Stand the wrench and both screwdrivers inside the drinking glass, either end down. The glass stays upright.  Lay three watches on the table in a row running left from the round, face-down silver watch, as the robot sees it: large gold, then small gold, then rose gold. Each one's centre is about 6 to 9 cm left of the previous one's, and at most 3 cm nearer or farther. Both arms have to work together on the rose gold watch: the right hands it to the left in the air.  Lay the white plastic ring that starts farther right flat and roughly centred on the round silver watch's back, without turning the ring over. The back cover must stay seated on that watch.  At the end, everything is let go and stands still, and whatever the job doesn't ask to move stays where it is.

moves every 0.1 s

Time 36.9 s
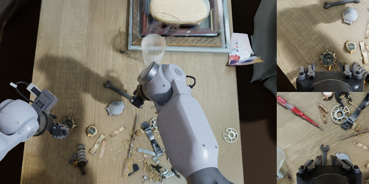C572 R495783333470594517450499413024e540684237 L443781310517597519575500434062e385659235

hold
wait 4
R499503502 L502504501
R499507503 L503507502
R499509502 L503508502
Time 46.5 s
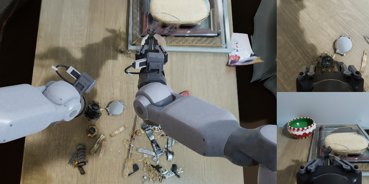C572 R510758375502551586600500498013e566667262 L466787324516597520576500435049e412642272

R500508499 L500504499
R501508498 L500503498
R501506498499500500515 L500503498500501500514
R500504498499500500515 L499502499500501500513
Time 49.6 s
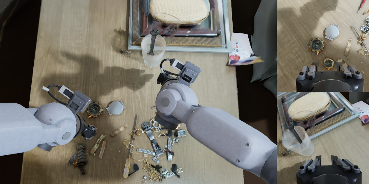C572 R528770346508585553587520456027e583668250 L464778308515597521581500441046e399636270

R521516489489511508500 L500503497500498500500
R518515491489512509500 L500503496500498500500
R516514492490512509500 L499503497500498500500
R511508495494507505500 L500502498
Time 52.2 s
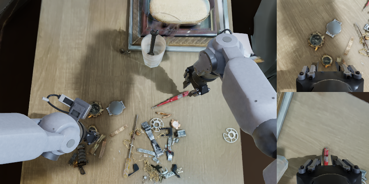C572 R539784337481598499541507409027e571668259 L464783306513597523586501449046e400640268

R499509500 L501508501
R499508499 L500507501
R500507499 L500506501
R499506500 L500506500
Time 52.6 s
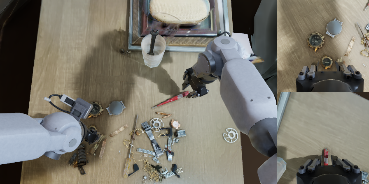C572 R538786337481598499541507409027e569668260 L465785306513597523586500450046e402642268

R499505500 L500506500
R500505500 L501505500
R500506500 L501505500
R499506500 L500506500
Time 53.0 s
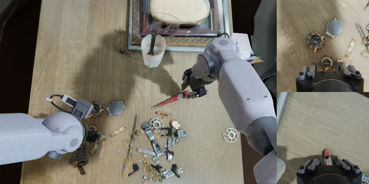C572 R538788337481598499541507409027e567668261 L465787307513597523586500450046e403643268

R499504500 L499504500
R500502499 L499503499
R500501500500500500473 L500502499499500500460
R500501500500500500473 L500501498499500500460
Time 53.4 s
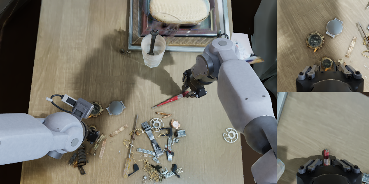C572 R538789337481598499541506409015e566668261 L465788307513597522586500450032e404644268

R500501500500500500483 L499501499500500500467
R499501500500499500489 L499501499500500500471
R500501500500500500489 L499501499500500500471
R500501500500500500489 L499500499500500500471
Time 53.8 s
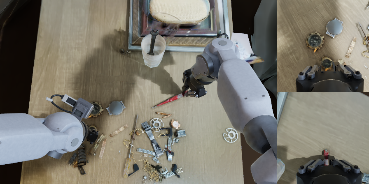C572 R538789337481598499541507409012e566668261 L465788307513597523586500450030e404644268

hold
hold
hold
R498477503503498497490 L498483501
R496453507505496495490 L497466502
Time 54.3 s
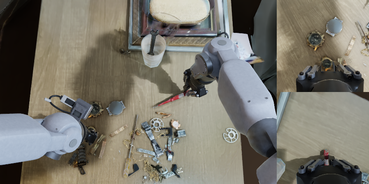C572 R539784337485599500542506409012e570668259 L464784306512597522587500450030e402642268

R490448514508494495490 L497470509
R486456516509493494490 L498483511
R487464511508493494490 L494491509500501500490
R492476507505496496490 L495494507
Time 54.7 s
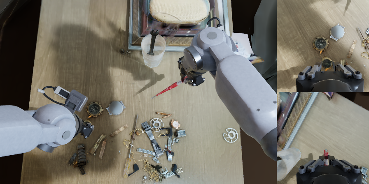C572 R535768343492599510550513414012e578667256 L462778310513597523586500449030e398637269

R493476509505496495490e501501497 L494496508500502500490
R493471513507495493490e500500500 L493499508
R486465517508494495490 L489499513
R490475512505496496490 L492499509500501500490
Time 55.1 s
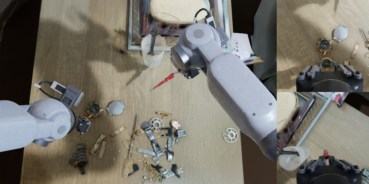C572 R532757347499598519556516419012e578666256 L460777312514597522585500448030e397635269

R492477515506496495490 L492499509
R490474518507495493490 L490499511500501501490
R485469521508494493490 L488499513501502501490
R489480514505496496490 L493499510
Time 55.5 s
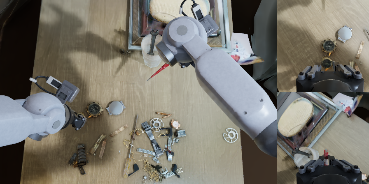C572 R528748354506596529563519424012e577665259 L456777315514597521584500445030e397634269

R492484512506495494490 L491499510
R493482515510493490490 L490500513500502500490
R485478518512491489490 L488501515
R484479518512491489490 L488503514501502500490
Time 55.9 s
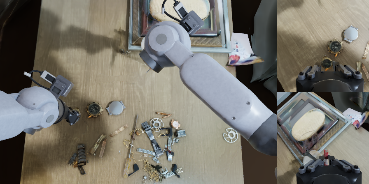C572 R525741360516589543572520433012e575664261 L452778319515597521583500444030e397633270

R486480519512491488490 L493504509500503500490
R488481518511491489490 L494504508
R491488510507495494490 L498502506
R494490509507495493490 L498503504500502500490
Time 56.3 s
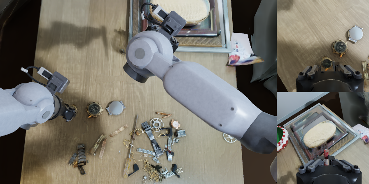C572 R521735366522579557581518444012e573663264 L450779321515597521581500442030e398634270

R494489511509493491490 L498504503
R492493506506495494490 L498503503500502500490
R495494505507495493490 L499502503
R496492508511493490490 L500503503501502500490
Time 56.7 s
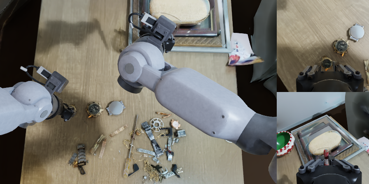C572 R519731370525568569587515453012e572663264 L449780322516597520580500440030e399634270

R496497503507494493490 L501502502
R497499501506494493490 L500503501500502500490
R498495504510493490490 L500503502500503500490
R497497503511492489490 L499503503
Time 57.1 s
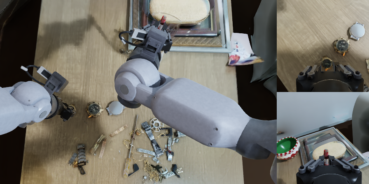C572 R518729372525557578592511462012e573663264 L448782322516597520578500438030e399635271

R497499502511492488490 L500503503500502500490
R498498502511492488490 L501504503500503500490
R498500502510492488490 L500504503500503500490
R500501501506495493490 L500502502
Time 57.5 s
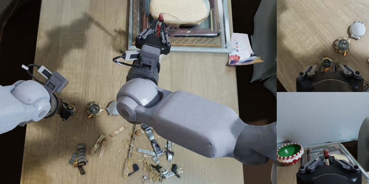C572 R516727373523538590597501475012e572663263 L448783323517597519576500435030e401635271

R501502499e500504495
Re500504496
L502500501
hold
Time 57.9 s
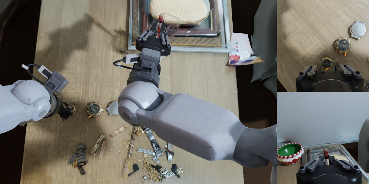C572 R517728373522536591597500476012e572665262 L448783323517597519576500435030e401635271

hold
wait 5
R500511500 L500501500
R500522500 L500502499
R501529499 L500503499
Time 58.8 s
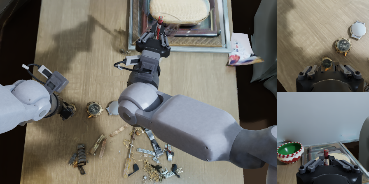C572 R516733374522536591597500476012e570666261 L448784323517597520576500435030e401636271

R501529499 L500504499
R501528499 L500503500
R501528499 L499503499
R502526499 L499503500
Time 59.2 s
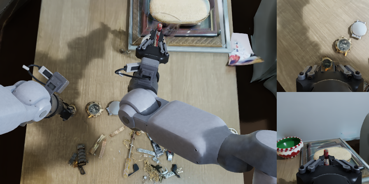C572 R516743374522536591597500476012e564669260 L448785323517597520576500435030e402637271

R502523499 L500503499
R501519499 L500502500
R501516499 L500502500
R501514499 L500503500
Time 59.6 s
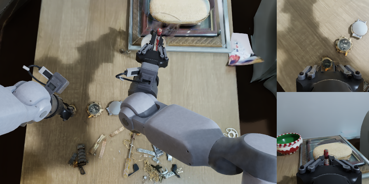C572 R517750374522536591597500476012e560671259 L448786323517597520576500435030e402637271

R501512499 L500503499
R500510499 L500503499
R500508499 L500502500
R500507499 L500502500
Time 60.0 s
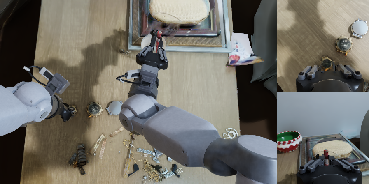C572 R517753373522536591597500476012e557672259 L448786323517597520576500435030e403638271

R500507499 L500503500
R500507499 L500503499
R500507499 L500503499
R500504499500501500515 L499502500500500500514
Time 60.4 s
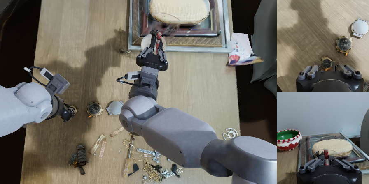C572 R517756373522536591597500476012e555673258 L448787323517597520576500435030e403639271

R500502500500501500515 L499501500500500500513
R500501500500500500513 L500500500500500500511
hold
hold
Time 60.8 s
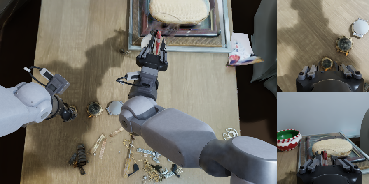C572 R517756373523536591597499476025e555673258 L448788323517597520576500435042e403638271

hold
hold
R497496491 L501486499
R494491482 L503471499
R493493484 L502473501
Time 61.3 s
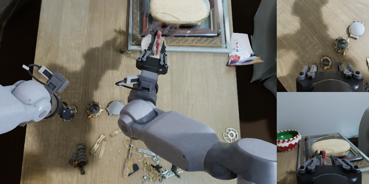C572 R516754369523536590597500475025e558673257 L448781323517597520575500434042e400634271

R493495482499499501516 L510480499502501498509
R495494478499500500516 L515483494502502496509
R498501473495498500512 L519486494503503495507
R498507472490496502500 L518489496504503495500
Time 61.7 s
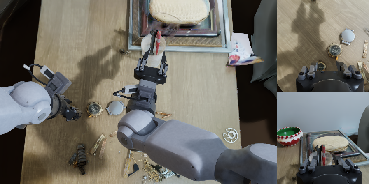C572 R516754360521541589597499477041e565673255 L455775322522595523573499432051e397631271

R505510474488497502500 L518492493504503494500
R504510476489497502500e522499487 L517493494504502494500e490503493
R504510477489497502500e520500486 L517494494503502495500
R506512476489498502500 L519494492503503495500
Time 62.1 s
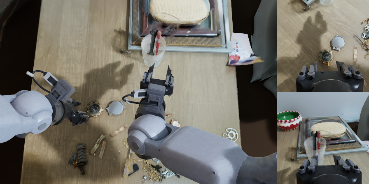C572 R519759350517556581598496481041e575671251 L462773320530591527570498429051e394631269

R506511477489498502500 L519493494504503495500
R504511476489497502500 L517494493504502495500
R506511477489497502500 L517494493503503495500
R506511477489497502500 L517494493503503494500
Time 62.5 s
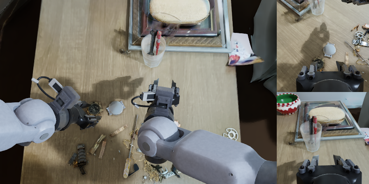C572 R522764340513569571599495486041e583669248 L470770318538587531566498425051e393632268

R506511477489497501500 L517493494504503494500e494507493
R506511477489497501500 L516495492503503495500e494508492
R505511477489497502500 L516494493503502495500
R507511477489497502500 L516494495504502495500
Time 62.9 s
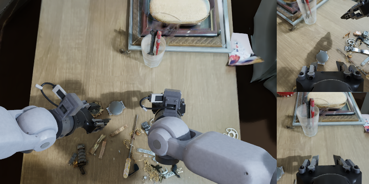C572 R525770330509580559599495491041e588667247 L477767316546582534563497422051e392635266

R507512477489497501500e510498491 L512495495504502495500
R507512478489497501500e508499492 L510496496503503495500
R505512479488498502500 L508497497503503495500
R507511482489498502500 L506498497504502495500
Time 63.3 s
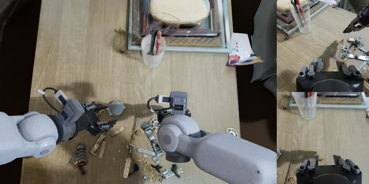C572 R527776320506590544600495496041e591665245 L483765314554576537559497419051e392636265

R504505493494499501500 L501501498502501497500
R505505495494499500500 L500501498502501498500
R503507493491498501500 L502498500503502496500
R503504497494498501500 L500500499502501497500
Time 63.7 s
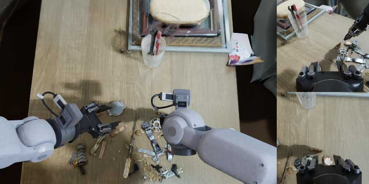C572 R528779316504594534600496500041e592664246 L485764314559572538557497418051e391638263

R504503500494498500500 L498502500502501498500
R503505496491498501500 L501500500503502496500
R503502501494499501500 L499501499502502498500
R503502501494499500500 L498502499502502498500
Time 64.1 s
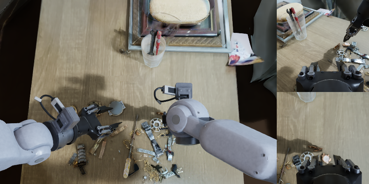C572 R529780314503597523600497503041e591663249 L486764313563568539554498416051e391639262

R501504497490498501500 L501499500503502496500
R501503500489498501500 L500500499504502495500
R504502502490498501500e494488524 L501500499504503495500
R503503501490497501500e493486527 L500501500503503496500
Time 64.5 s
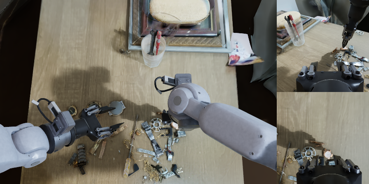C572 R529782312500600507600500506041e588661254 L487763313569561539550499413051e391642261

R506504500489496500500 L500501500504502496500
R503503500494498500500 L501501500502501497500e499508494
R503501503 L499502499
R502501500 L498499503
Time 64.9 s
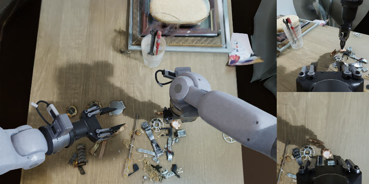C572 R529783312500600500600500509041e586659259 L488763312572557539548499413051e391644259

R502500500 L497500503
L498500502
L498500502
L498500501
hold
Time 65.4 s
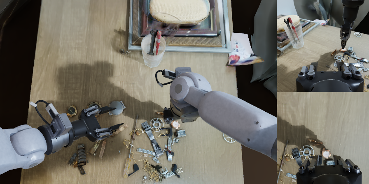C572 R530783312500600500600500509041e586659259 L488764313572557540549500413051e391644259

hold
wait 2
R501505501500501500500
R501509500500502500500
R500507499
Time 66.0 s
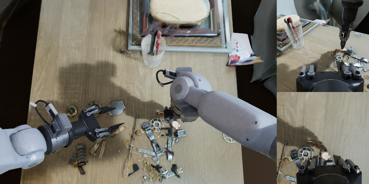C572 R530784312500600500600500508041e585659259 L488764313572557540549500413051e391644259

R500506498e498490513
R499507499499501500500e497488516
R503506501
R500507500
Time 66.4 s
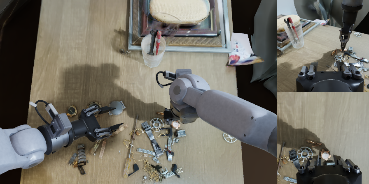C572 R530787312500600500600500507041e584657263 L488764313572557540549500413051e391644259

R500507500
R499507500e496493510
R499505499e497490512
R501502501
